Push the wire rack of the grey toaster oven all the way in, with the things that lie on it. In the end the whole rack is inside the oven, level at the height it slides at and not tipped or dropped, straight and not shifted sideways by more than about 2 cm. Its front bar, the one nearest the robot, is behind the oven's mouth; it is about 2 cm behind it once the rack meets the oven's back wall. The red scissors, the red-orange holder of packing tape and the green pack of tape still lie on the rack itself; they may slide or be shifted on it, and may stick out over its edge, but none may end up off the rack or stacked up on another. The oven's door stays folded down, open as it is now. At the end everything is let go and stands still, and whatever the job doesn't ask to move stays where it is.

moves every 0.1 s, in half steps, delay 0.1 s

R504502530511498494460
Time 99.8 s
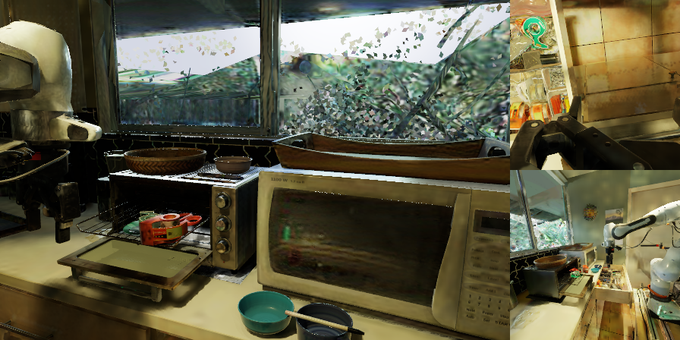C510 R409556394495600499414496551088e354472291

R508504557522494487460
R510506585532492482460
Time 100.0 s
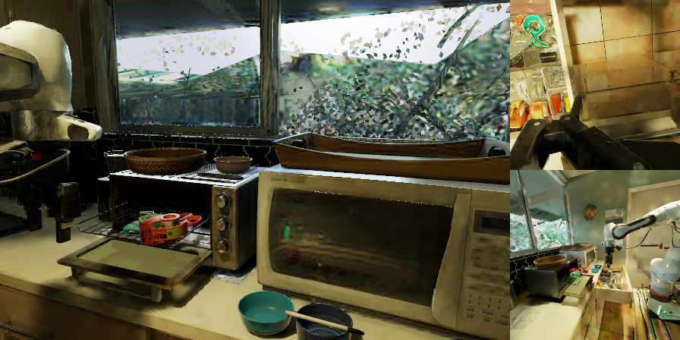C510 R410556395496600501414496550080e354472291

R507510596536490481460
R505510580532492484460
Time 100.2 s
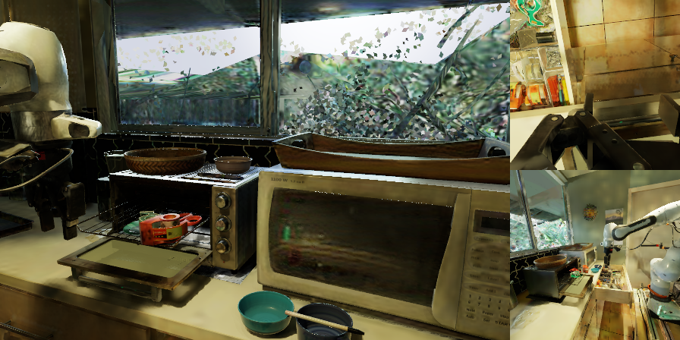C510 R411556404503599511412497548057e355472291

R505510582532492484460
R508508588536492483460
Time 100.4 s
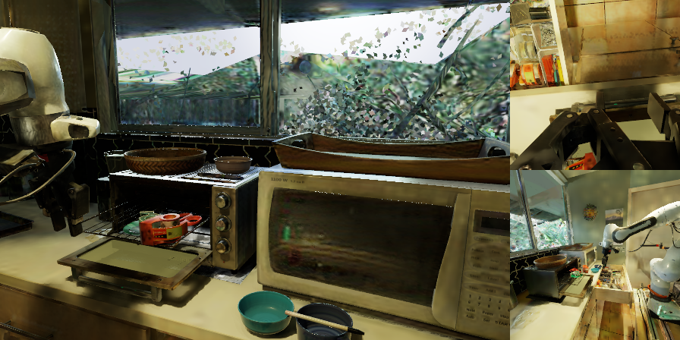C510 R412557410507598519411497546038e355472291

R505506578532492486463
R505508582532492486472
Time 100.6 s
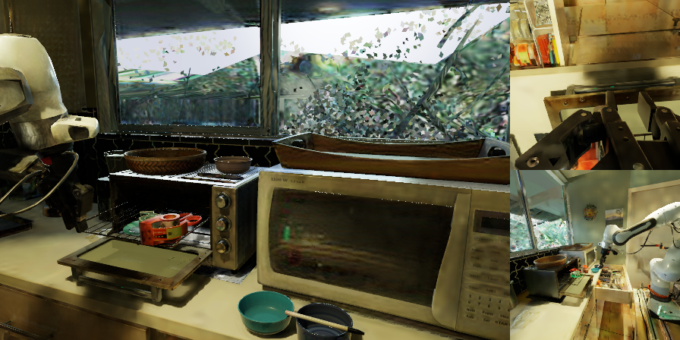C510 R412557415510596526410497544023e355471292

R505508584532492484482
R507506578530492486491
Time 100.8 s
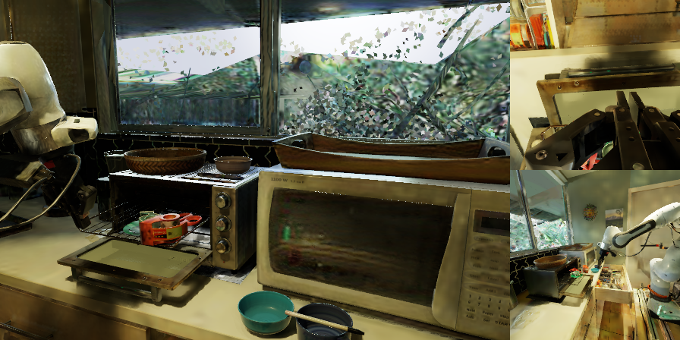C510 R413557422514592535409498542000e356471294

R505508570526492486500
R506506562525492489500
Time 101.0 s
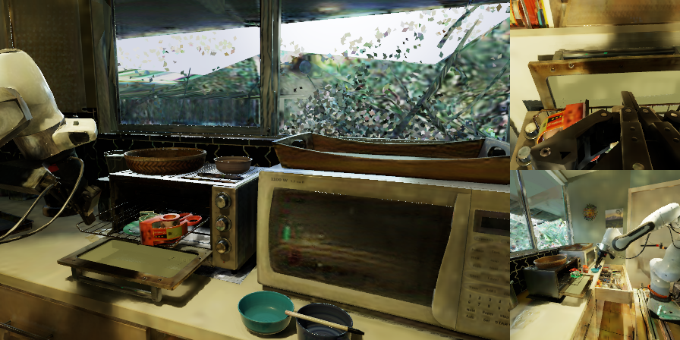C510 R413557426516590540409498541000e357470295

R505504554523492489500
R504504546519494491500
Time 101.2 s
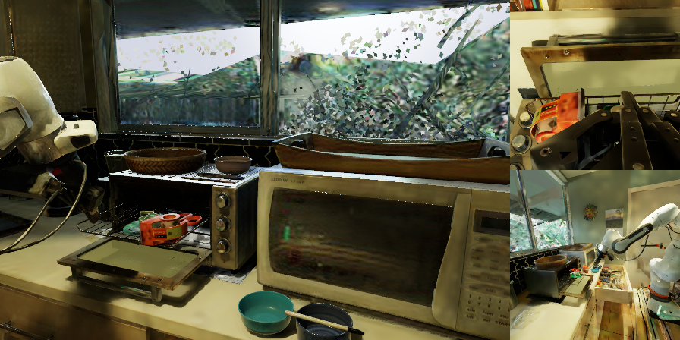C510 R414558431518587546408499540000e358470298

R503504536515494492500
R502502530513496494500
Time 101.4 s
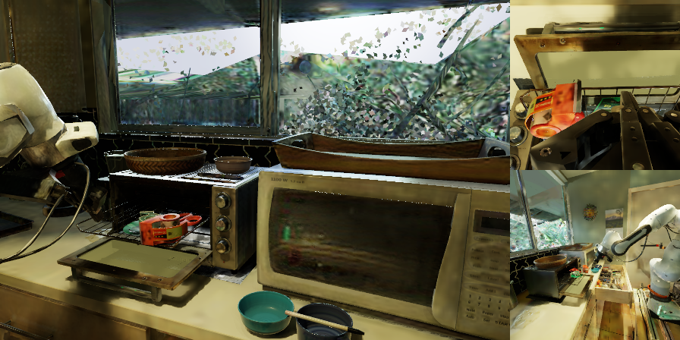C510 R414558434520585550408499539000e359469300

R502500526511496494500
R501500524511496494500
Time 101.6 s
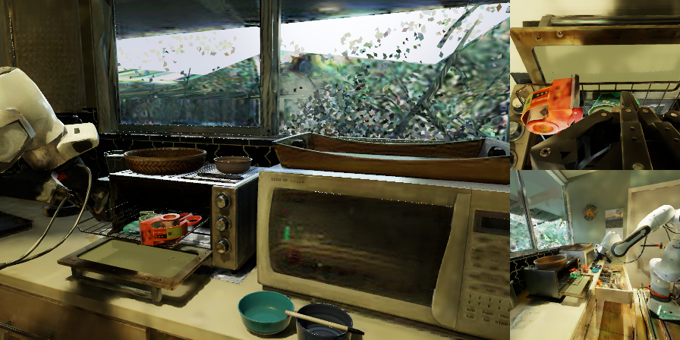C510 R415558436521583552408499538000e360469301

R501500524511496494500
R501502524509496495500
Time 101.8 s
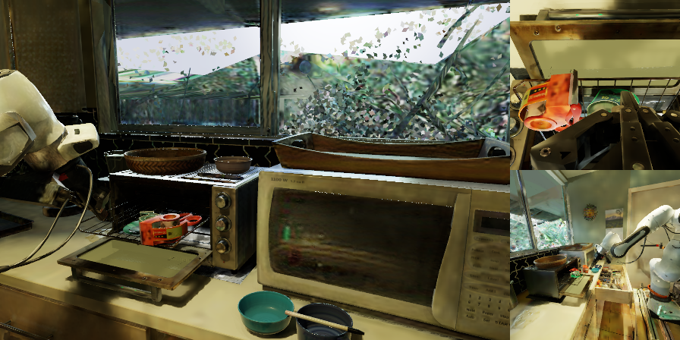C510 R415558438522581554408499538000e360469303

R500502518507496495500
R500500514505496495500
